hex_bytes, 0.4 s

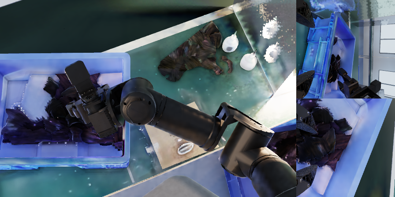R -177 1004 352, -28 83 49, 87 0 50, 72. L -260 911 29, -24 29 93, 96 -3 26, 92. Camera 1101, 0 95 32, 100 0 0

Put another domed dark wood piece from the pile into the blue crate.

9CC9575727E496581F341800800800800800800000
